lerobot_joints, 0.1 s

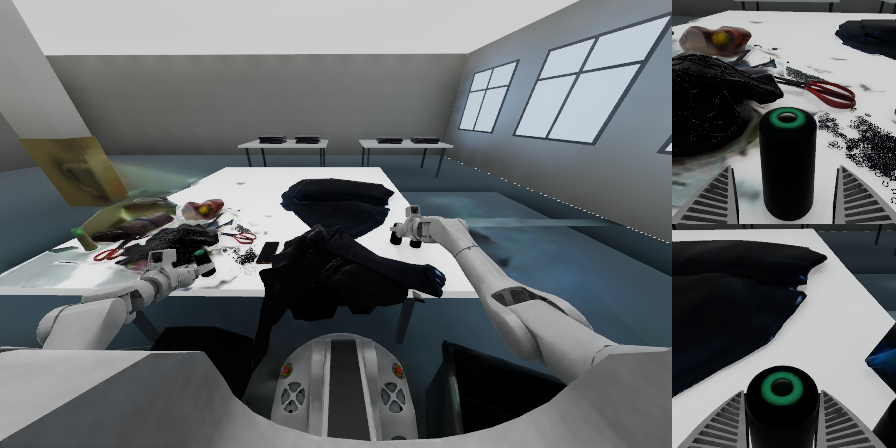R joints -54 -21 -13 -77 32 -45 -11, 564 -284 84, 85 0 -52, -1 -100 -1, 59. L joints 98 21 -34 -109 -18 44 -17, 314 560 68, 87 15 -47, 17 -99 0, 85. Base. Camera -238 26 576, 87 0 -50, 0 -100 0
{"right_j1.pos": -54.0, "right_j2.pos": -20.7, "right_j3.pos": -13.1, "right_j4.pos": -77.2, "right_j5.pos": 31.6, "right_j6.pos": -44.5, "right_j7.pos": -11.0, "right_grip.pos": 49, "left_j1.pos": 98.0, "left_j2.pos": 21.5, "left_j3.pos": -33.7, "left_j4.pos": -109.3, "left_j5.pos": -18.4, "left_j6.pos": 44.4, "left_j7.pos": -17.1, "left_grip.pos": 71, "forward.pos": 0.0, "left.pos": 0.0, "turn_left.pos": 0.0}

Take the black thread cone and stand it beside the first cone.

{"right_j1.pos": -54.0, "right_j2.pos": -20.7, "right_j3.pos": -13.4, "right_j4.pos": -77.1, "right_j5.pos": 31.4, "right_j6.pos": -44.7, "right_j7.pos": -11.2, "right_grip.pos": 67, "left_j1.pos": 97.3, "left_j2.pos": 21.6, "left_j3.pos": -32.9, "left_j4.pos": -107.8, "left_j5.pos": -18.0, "left_j6.pos": 43.5, "left_j7.pos": -17.1, "left_grip.pos": 72, "forward.pos": -0.2, "left.pos": 0.0, "turn_left.pos": 0.0}
